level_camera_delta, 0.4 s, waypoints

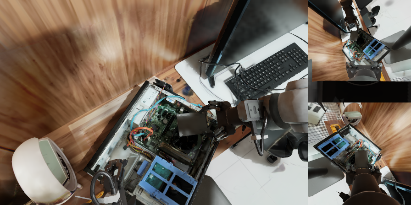R 159 595 200, -41 90 17, -13 -25 96, 70. L -54 518 28, 17 89 42, 23 38 -90, 88. Camera 809, 1 91 41, 100 -1 0

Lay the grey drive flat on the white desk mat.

R586501594485519500459 L483489469500500499501
